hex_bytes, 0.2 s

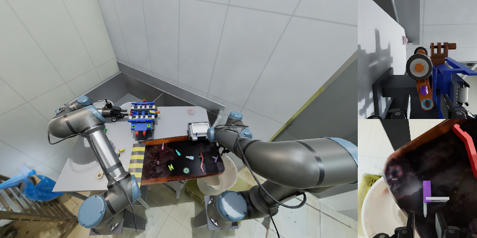R 300 903 439, -15 94 -32, -90 0 43, 30. L -405 854 757, 100 0 4, 0 -100 0, 42. Camera 951, 2 77 63, 100 -2 0

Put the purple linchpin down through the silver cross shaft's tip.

7F78078BD800800800A9C800800800800800800866
